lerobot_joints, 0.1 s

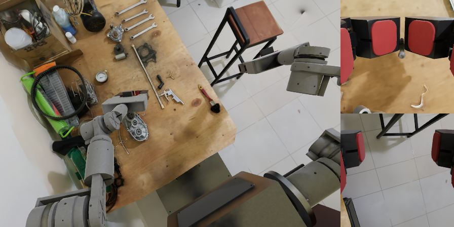R joints 53 65 121 102 110 -63 -118, 439 -497 227, 26 -30 -92, -23 -94 24, 106. L joints -37 109 84 -71 -23 -28 -159, 641 58 42, 41 -23 -88, -45 -89 2, 2. Camera 292 40 1056, 15 -9 -98, -49 -87 1
{"right_j1.pos": 53.3, "right_j2.pos": 64.7, "right_j3.pos": 120.6, "right_j4.pos": 102.1, "right_j5.pos": 110.3, "right_j6.pos": -62.5, "right_j7.pos": -118.0, "right_grip.pos": 100, "left_j1.pos": -37.2, "left_j2.pos": 109.3, "left_j3.pos": 84.1, "left_j4.pos": -70.7, "left_j5.pos": -23.3, "left_j6.pos": -28.1, "left_j7.pos": -158.5, "left_grip.pos": 1}

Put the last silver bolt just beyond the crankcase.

{"right_j1.pos": 53.3, "right_j2.pos": 64.7, "right_j3.pos": 120.6, "right_j4.pos": 102.1, "right_j5.pos": 110.3, "right_j6.pos": -62.5, "right_j7.pos": -118.0, "right_grip.pos": 100, "left_j1.pos": -35.3, "left_j2.pos": 108.0, "left_j3.pos": 95.5, "left_j4.pos": -65.5, "left_j5.pos": -30.7, "left_j6.pos": -40.2, "left_j7.pos": -158.6, "left_grip.pos": 0}
